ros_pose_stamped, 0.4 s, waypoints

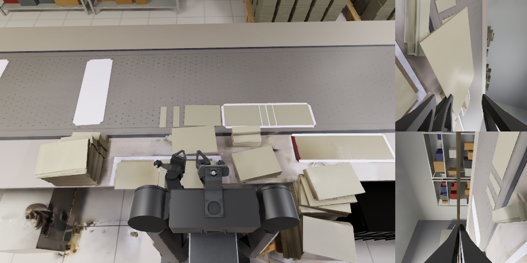R 352 43 158, 96 28 0, 0 0 -100, 2. L 308 125 215, 88 -20 -42, 40 -13 91, 52. Camera -159 43 1249, 50 0 -86, 0 -100 -1
right_pose: {position: {x: 0.3518, y: 0.0426, z: 0.1581}, orientation: {x: -0.564, y: 0.425, z: -0.426, w: 0.566}}
right_gripper: {position: 0.0019}
left_pose: {position: {x: 0.3081, y: 0.1253, z: 0.2146}, orientation: {x: 0.669, y: 0.512, z: 0.343, w: 0.414}}
left_gripper: {position: 0.0520}

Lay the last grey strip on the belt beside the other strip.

right_pose: {position: {x: 0.3515, y: 0.0426, z: 0.1585}, orientation: {x: -0.563, y: 0.426, z: -0.423, w: 0.567}}
right_gripper: {position: 0.0000}
left_pose: {position: {x: 0.3042, y: 0.1133, z: 0.2172}, orientation: {x: 0.663, y: 0.517, z: 0.336, w: 0.425}}
left_gripper: {position: 0.0527}
